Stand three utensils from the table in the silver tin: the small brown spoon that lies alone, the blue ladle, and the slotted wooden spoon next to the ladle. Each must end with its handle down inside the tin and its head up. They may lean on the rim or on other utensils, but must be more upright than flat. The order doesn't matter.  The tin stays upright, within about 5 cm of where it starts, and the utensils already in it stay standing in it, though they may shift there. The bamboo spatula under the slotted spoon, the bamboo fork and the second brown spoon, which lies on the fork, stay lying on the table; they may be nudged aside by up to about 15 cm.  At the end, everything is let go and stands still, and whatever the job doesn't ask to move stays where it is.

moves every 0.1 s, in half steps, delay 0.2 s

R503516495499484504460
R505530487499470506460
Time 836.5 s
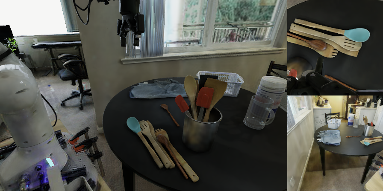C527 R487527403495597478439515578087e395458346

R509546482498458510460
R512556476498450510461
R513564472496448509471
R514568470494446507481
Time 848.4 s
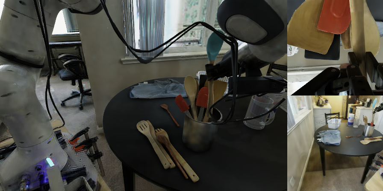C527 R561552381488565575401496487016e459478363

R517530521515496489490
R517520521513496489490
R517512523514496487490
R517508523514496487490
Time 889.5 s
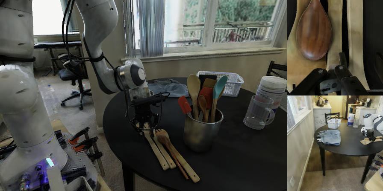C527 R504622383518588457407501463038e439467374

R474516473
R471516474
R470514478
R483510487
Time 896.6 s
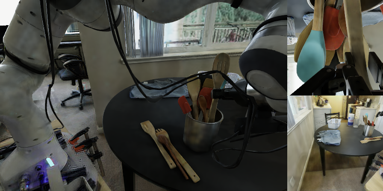C527 R562561369486549586401494487024e470488353

R501526521497494489490
R501526521496494491490
R501524521498494491490
R501518521498492491490
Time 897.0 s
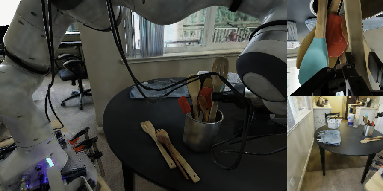C527 R563564369487551585401494488024e470488353

R501514521500492492490
R501510519500492492490
R501508519500494490490
R502506517500494490490
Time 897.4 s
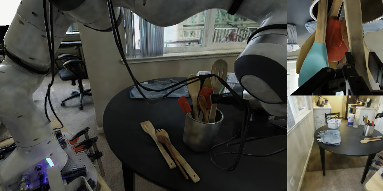C527 R562566370486551585401494488024e470488354

R501506519500494490490
R502504517500494494490
R501502513
R501500504
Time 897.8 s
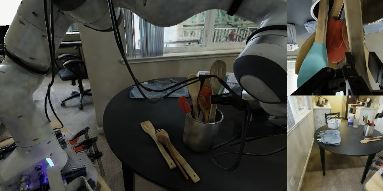C527 R563567371486552584401497485024e470488355

hold
R501500494
R501500496
hold
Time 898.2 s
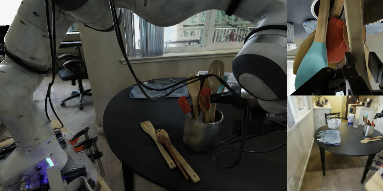C527 R563567372485552584401498484024e470488355

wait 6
R502504500
R501510502
R501512502500502500490
R501516502
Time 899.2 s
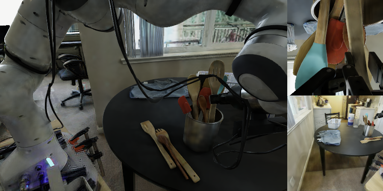C527 R563567372485553584401498484024e470488355

R503518505499502498490
R503516505
R503518505
R503518505497502497490
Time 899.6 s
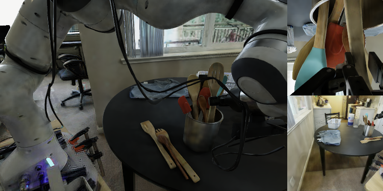C527 R562570372485553584401497484024e470489356

R503518503
R503518503
R503520503
R503520503
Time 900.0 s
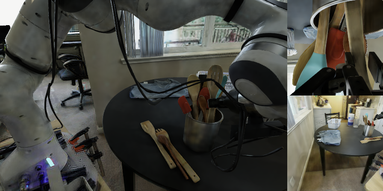C527 R562572373486554583401497485024e471489356

R503520503497502497490
R503520503
R503518505
R501520504
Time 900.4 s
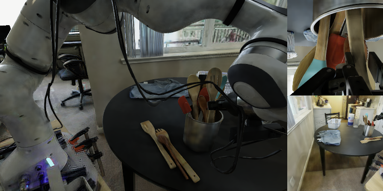C527 R563574373486555583401497485024e471490357

R501522504497500497490
R501520504
R503520505
R501520504
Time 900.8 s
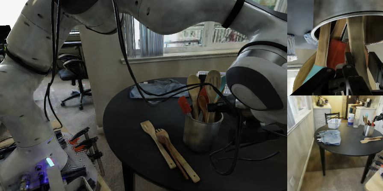C527 R563577373486556582401498485024e471490358

R501520504
R501522504497502497490
R502522507
R502520507
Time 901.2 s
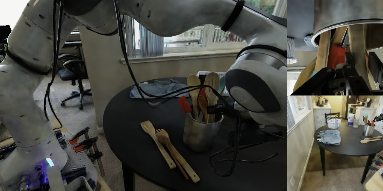C527 R563579373486557581401497485024e472491358

R502520507
R503524505
R503524505497502497490
R503526503
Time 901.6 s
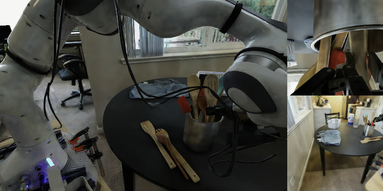C527 R562581374486557581401498485024e472491359

R503528503
R503526503
R503526503497502497490
R503526505
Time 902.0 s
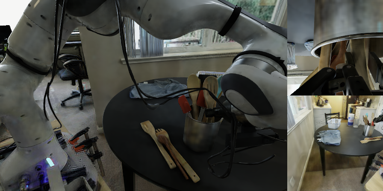C527 R563584375487558580401498485024e472491359

R501522504
R501522504
R501524504497502497490
R501528504
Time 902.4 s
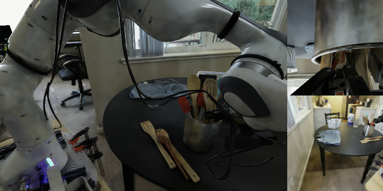C527 R563586375487559580401498486024e472492360

R501528504
R501526502
R500526500
R500526498
R500526498
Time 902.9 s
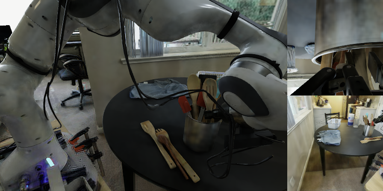C527 R563586376487559579401498485024e472492360

R500526498
R500526498
R500526498
R500524498497502497516
R500522498497502497516
R502508484497502497516
R502490474498500500509
R507450448499500498521
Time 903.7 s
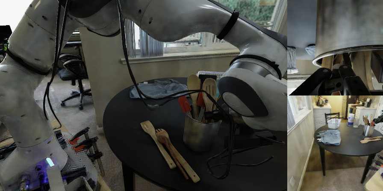C527 R563587375488560579401498486040e472492360

R511416422500500500521
R509386405500498500540
R509370399500498502534
R504402427499498504524
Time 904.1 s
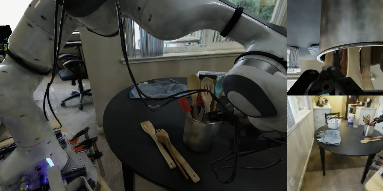C527 R565580367490560579401501487063e472491357

R500440461499498506515
R495476488498498508505
R491496502498498508500
R491500504498498508500
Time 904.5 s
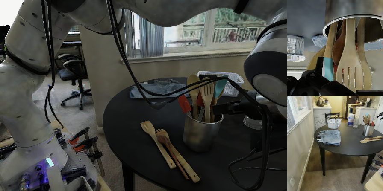C527 R567568358491560580401503487087e471490351

R492500500498498508500
R494498499499498506500
R499496498
R501496496
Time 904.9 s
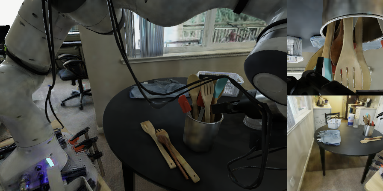C527 R566568359489560579401500486087e471490351

R501498494
R501500496
hold
hold
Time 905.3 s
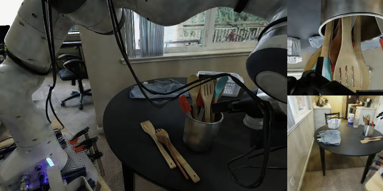C527 R566568358488560579401499486087e471490351

hold
hold
hold
hold
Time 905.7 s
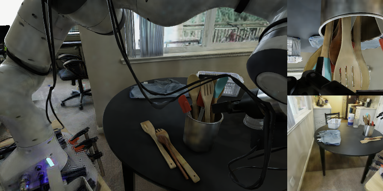C527 R566568358488560579401499486087e471490350

hold
hold
hold
hold
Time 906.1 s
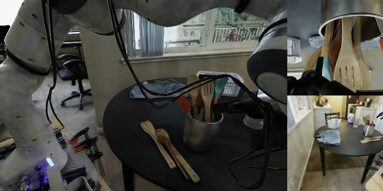C527 R566568358488560579401499486087e471490351

hold
hold
hold
hold
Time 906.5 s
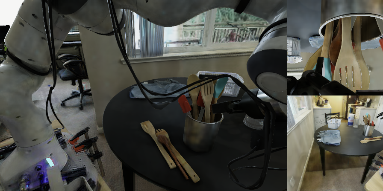C527 R566568358488560579401499486087e471490351

done
